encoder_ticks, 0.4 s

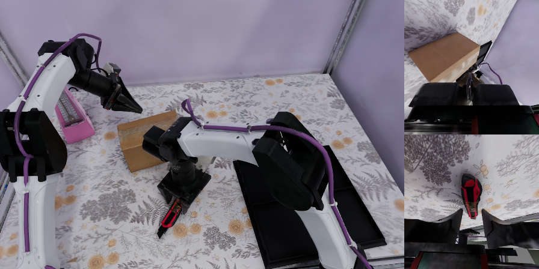R joints 51 125 95 -61 0 90, 228 40 31, -1 0 -100, -62 -78 1, 52. L joints -5 141 141 -79 49 -25, 460 136 170, 6 -76 -65, 25 -62 74, 0. Camera -105 -3 718, 63 -5 -77, -9 -100 -1
2633,3473,3135,1350,2044,3072,52,1994,3657,3649,1146,2601,1761,0

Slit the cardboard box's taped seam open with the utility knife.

2631,3483,3115,1387,2046,3071,52,1994,3659,3645,1148,2601,1761,0
